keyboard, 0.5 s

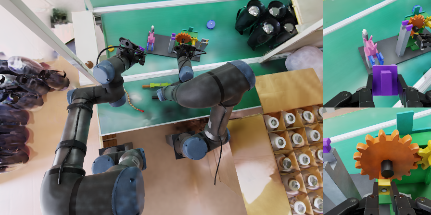R 205 895 549, 3 50 87, 98 14 -11, 18. L -54 732 405, 38 65 66, 87 0 -49, 34. Camera 994, 8 99 15, 100 -8 0

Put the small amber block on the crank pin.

R> w1 x18 L> x34
